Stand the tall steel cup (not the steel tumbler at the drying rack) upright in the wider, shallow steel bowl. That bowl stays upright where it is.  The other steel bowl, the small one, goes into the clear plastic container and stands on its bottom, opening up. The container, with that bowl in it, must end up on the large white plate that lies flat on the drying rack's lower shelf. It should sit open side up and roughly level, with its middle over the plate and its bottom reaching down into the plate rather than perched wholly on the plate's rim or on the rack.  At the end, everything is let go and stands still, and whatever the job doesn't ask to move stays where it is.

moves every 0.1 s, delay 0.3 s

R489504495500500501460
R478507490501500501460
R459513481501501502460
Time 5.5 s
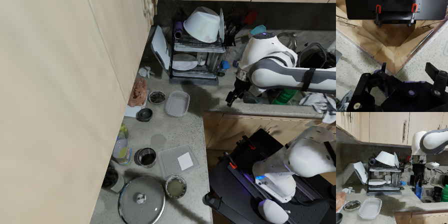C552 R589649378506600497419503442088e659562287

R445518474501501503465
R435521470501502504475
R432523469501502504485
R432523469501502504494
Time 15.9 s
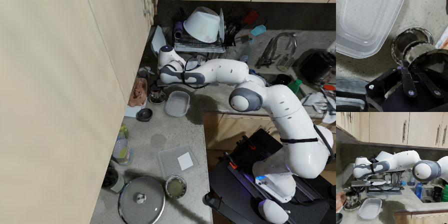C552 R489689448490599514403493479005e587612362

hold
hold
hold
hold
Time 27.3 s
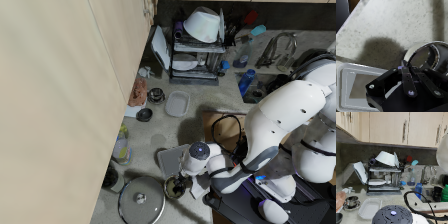C552 R517708293490599493422488439004e609564313

R504436546501495500497
R507456564501494500497
R509474574500493500497
R509487577499493499497
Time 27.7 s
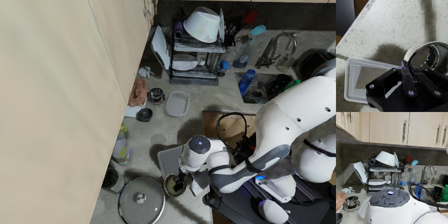C552 R517695297491599493421489439004e616562310

R509493575498493499497
R507494572497493499497
R504493570497492500497
R501492569497492500497
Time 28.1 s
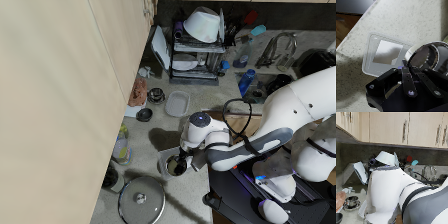C552 R519690318491599495424490436004e622560310

R498493570496492500497
R497493571496492500497
R496494572497492500497
R496494573497492500497
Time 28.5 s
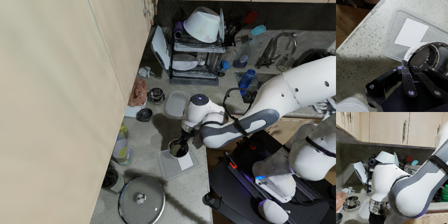C552 R523690344492600495427491432004e622560316

R496494574497492500497
R496494575498492500497
R496493576498491500497
R495493577498491500497
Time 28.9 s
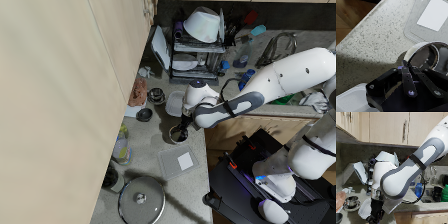C552 R524691366492599494430490429004e618563324

R495493577498491500497
R494493578498491500497
R494493578498491500497
R494493579497491500497
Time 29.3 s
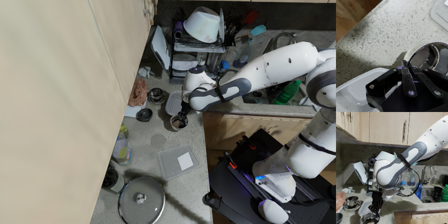C552 R526691388493600494434490426004e615567333

R494493579497491501497
R493493578497492501497
R493493576498492501497
R492492564498492501497
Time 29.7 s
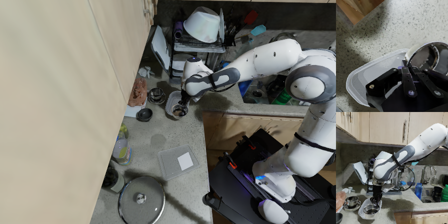C552 R527691408494600493437491423004e611572342

R490491552498493502497
R490490533498494502497
R490488519498495502497
R492487510498496502497
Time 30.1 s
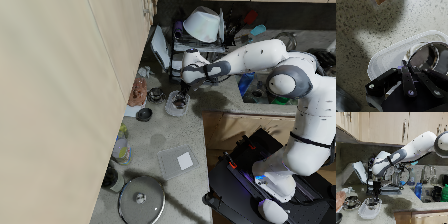C552 R528693430495600493441491420004e608581353

R493486505498496502497
R494485504498496502497
R495485503498496502497
R495487502499497502497
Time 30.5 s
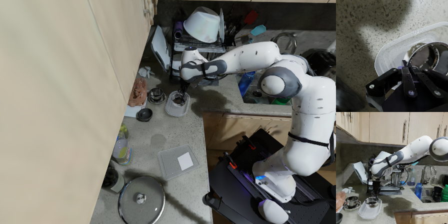C552 R527693434495600492442491419004e606585357

R496492501
R498497500
hold
R499501498
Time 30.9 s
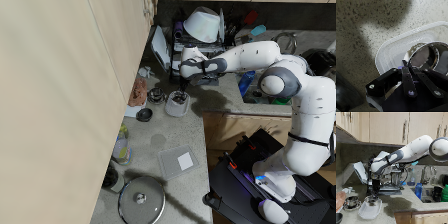C552 R526690435494599492444490418004e606585357

R499501498
R499501498
hold
hold
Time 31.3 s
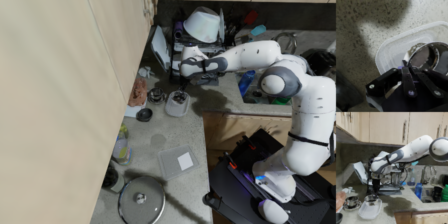C552 R526690435494599491445489417004e606585357

hold
R500511500
R501522500
R501532500
R501538501
R501538502
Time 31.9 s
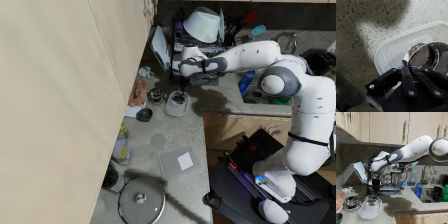C552 R526690435494599490445489417004e606586358

R501535502
R501530502
R502527502
R502518502
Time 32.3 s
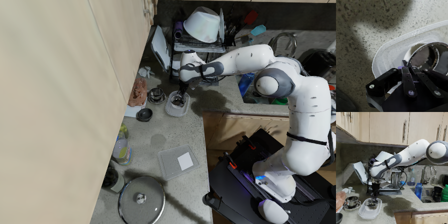C552 R525702434494599489444487418004e604590360

R503510502
R503506502502500500525
R503506502502500500525
R503506502502500500523
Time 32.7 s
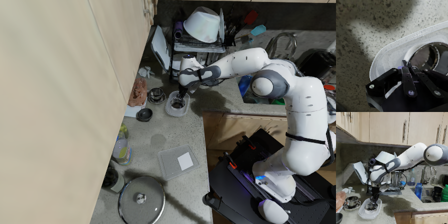C552 R525707434493599489444487418004e603592362

R503505502502500500513
R503504502
R503502501
hold
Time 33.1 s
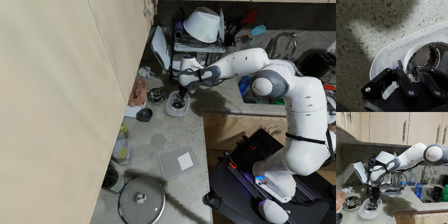C552 R525708435493599489444487418029e603592362

hold
hold
R500498499
R500498499
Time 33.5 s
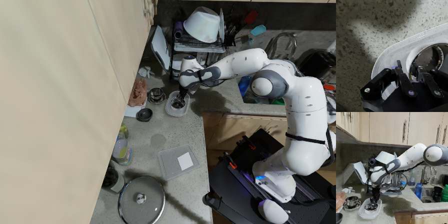C552 R526709435493599490444488418028e603592362

R501498499
R501485499
R501472500
R501452496
R501437491
R497447475505496496510
